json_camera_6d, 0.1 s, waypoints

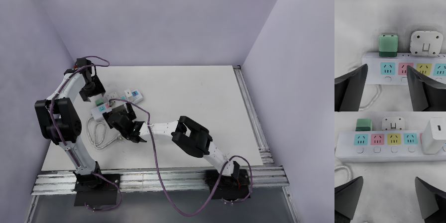R -252 12 877, -47 -55 69, 87 -42 25, 87. L -396 -82 920, -25 14 96, 85 -45 29, 67. Camera 857, 2 -51 -86
{"right": {"position": [-0.252, 0.012, 0.877], "rotation": [-0.158, -0.720, -0.675, 0.871, -0.424, 0.249], "gripper": 0.087}, "left": {"position": [-0.396, -0.082, 0.920], "rotation": [-0.469, -0.883, 0.012, 0.848, -0.446, 0.287], "gripper": 0.067}}

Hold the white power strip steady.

{"right": {"position": [-0.254, 0.026, 0.879], "rotation": [-0.180, -0.736, -0.653, 0.855, -0.446, 0.266], "gripper": 0.087}, "left": {"position": [-0.397, -0.088, 0.914], "rotation": [-0.471, -0.882, 0.001, 0.845, -0.451, 0.288], "gripper": 0.068}}
